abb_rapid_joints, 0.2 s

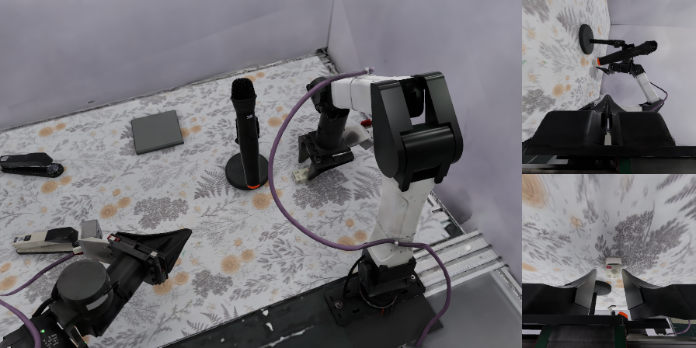R joints -6 105 69 -53 -1 87, 323 -301 28, 1 1 -100, -100 5 -1, 52. L joints -59 51 16 22 -16 -94, 179 27 169, 72 -66 -22, 16 -15 97, 0. Camera -124 -19 729, 55 -19 -82, -34 -94 -1
T_ROB_R: MoveAbsJ [-5.8,105.1,68.5,-53.2,-1.1,87.0], vmax, fine, tool0;
T_ROB_R: g_MoveTo 51.5;
T_ROB_L: MoveAbsJ [-59.4,51.1,15.9,21.6,-15.6,-94.1], vmax, fine, tool0;
T_ROB_L: g_MoveTo 0.0;

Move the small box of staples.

T_ROB_R: MoveAbsJ [-5.8,105.1,66.6,-52.5,-1.2,85.9], vmax, fine, tool0;
T_ROB_R: g_MoveTo 46.0;
